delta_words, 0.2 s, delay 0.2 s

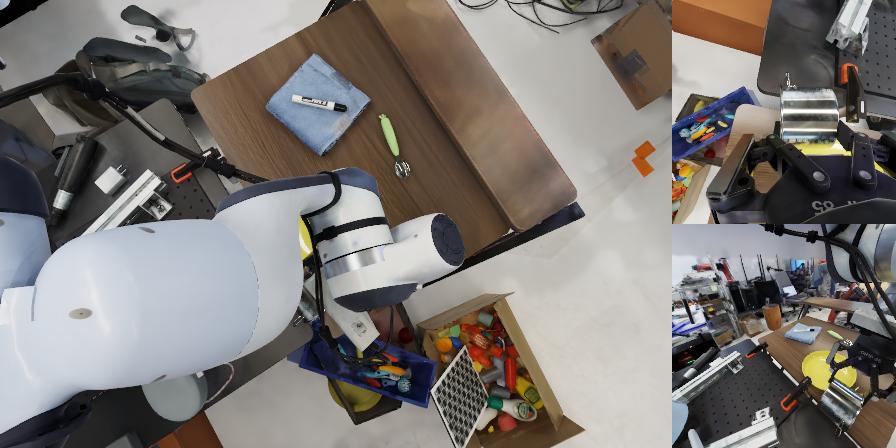R -33 823 -9, -51 84 -19, -64 -22 73, 70. Camera 906, 0 99 14, 100 0 0

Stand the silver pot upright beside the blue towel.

R up 64 away 23 tipaway 2 ccw 2 tipright 3 close 40
